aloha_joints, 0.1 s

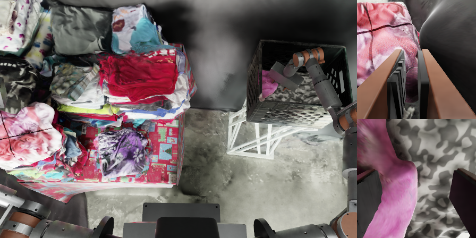R joints -18 57 23 -34 64 77 50, 685 -480 127, 15 -12 -98, -62 -78 0, 55. L joints -71 32 55 -96 -121 125 136, 339 616 540, -36 29 -89, -9 93 35, 9. Camera 54 13 1268, 36 1 -93, 1 -100 0
[-1.244, 0.559, 0.952, -1.672, -2.116, 2.187, 2.379, 0.12, -0.313, 1.000, 0.408, -0.586, 1.115, 1.346, 0.880, 0.76]

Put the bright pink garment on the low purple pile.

[-1.188, 0.524, 0.988, -1.667, -2.013, 2.177, 2.422, 0.00, -0.313, 1.000, 0.408, -0.586, 1.115, 1.346, 0.879, 0.77]
